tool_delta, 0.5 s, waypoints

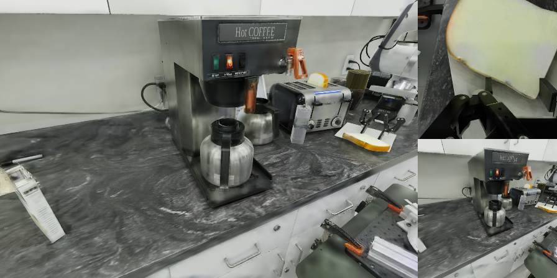R 652 393 723, -43 86 -29, -53 2 84, 58. Camera 424, -1 48 88, 100 2 0

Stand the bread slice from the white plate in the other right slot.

R524492498495499504501
